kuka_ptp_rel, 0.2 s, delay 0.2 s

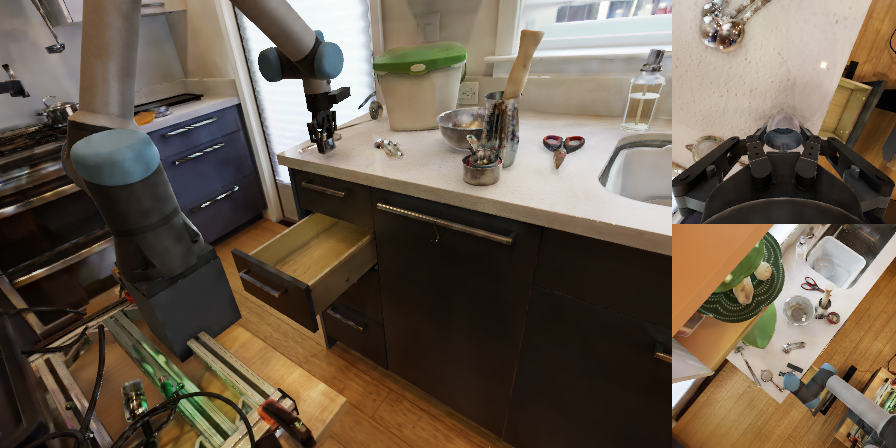R joints -184 -64 110 -136 -90 71, 566 100 28, 0 0 -100, -96 -27 0, 48. Camera -165 -643 369, 60 62 -51, 65 -74 -13

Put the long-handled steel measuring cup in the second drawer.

PTP_REL {A1 -0.41, A2 -0.63, A3 -0.47, A4 1.26, A5 0.13, A6 -0.44}
GRIP(8.3)
